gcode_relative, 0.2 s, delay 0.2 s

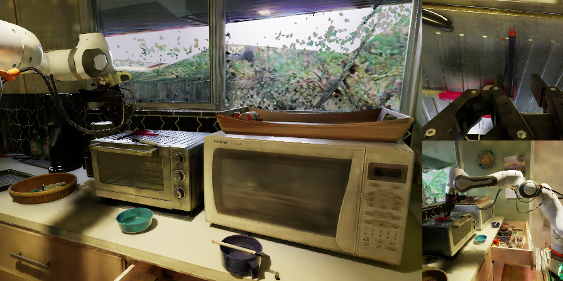R 773 191 303, 35 7 -93, -22 98 0, 37. Camera 52 -625 438, 85 49 -19, 50 -87 -1

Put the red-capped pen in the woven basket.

G91 G1 X1.8 Y0.6 Z-4.8 A0.2 B0.0 C0.2 S36.6
